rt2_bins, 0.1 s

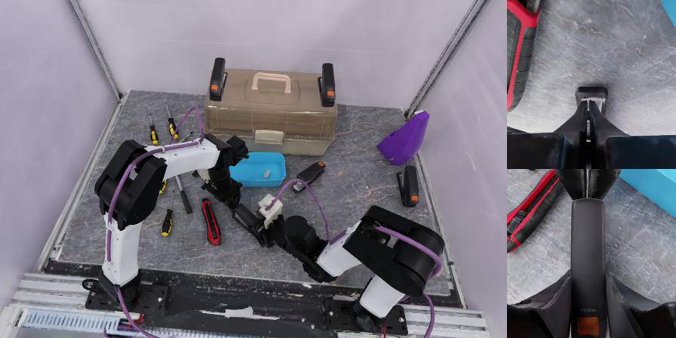R 219 -8 49, 58 75 -32, 79 -61 0, 29. L 271 62 30, -9 -5 -100, 79 -61 -4, 0. Camera -127 -19 854, 55 3 -83, 7 -100 1

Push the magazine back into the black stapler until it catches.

0 128 128 128 128 128 128 255 128 128 128 128 128 128 255
